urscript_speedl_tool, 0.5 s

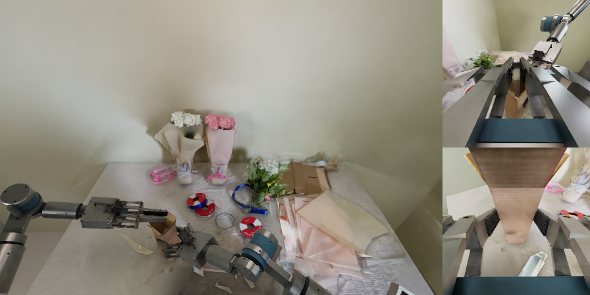R -188 675 392, -69 50 52, 60 0 80, 54. L -186 569 394, 97 21 7, 7 1 -100, 12. Base. Camera 806, 0 61 80, 100 0 0

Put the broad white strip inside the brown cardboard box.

speedl(in_tool([0.000, 0.000, 0.000, 0.00, 0.00, 0.00]), a=5) # right
rq_move(115) # right
speedl(in_tool([-0.037, 0.003, 0.004, 0.00, 0.00, -0.02]), a=5) # left
rq_move(180) # left
set_base([0.000, 0.000, 0.000])
